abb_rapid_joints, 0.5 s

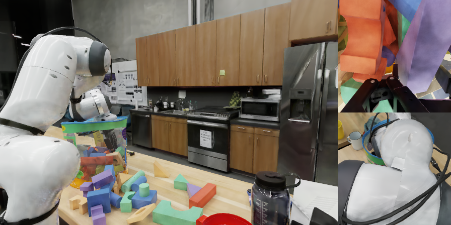R joints 14 27 22 -104 -33 126 111, 568 316 103, 17 -22 -96, 83 55 2, 57. Camera -185 -469 450, 85 50 -14, 50 -86 -4
MoveAbsJ [13.9,27.4,22.2,-103.8,-33.5,126.4,111.1], vmax, fine, tool0;
g_MoveTo 57.0;

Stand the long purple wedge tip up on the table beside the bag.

MoveAbsJ [14.0,27.4,22.2,-103.8,-33.5,126.4,111.1], vmax, fine, tool0;
g_MoveTo 4.3;
